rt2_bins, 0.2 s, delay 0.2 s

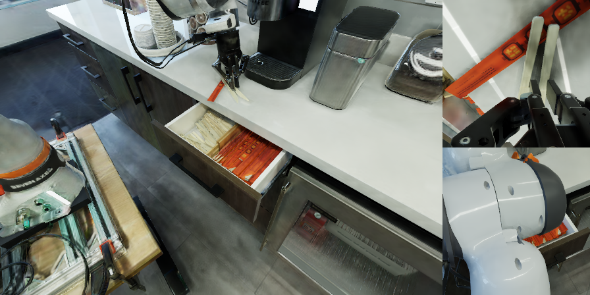R 610 -32 20, -7 -35 -94, 99 -16 -1, 14. Camera 190 -531 451, 38 53 -76, 80 -60 -2

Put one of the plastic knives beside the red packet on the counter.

0 128 128 128 128 128 128 211
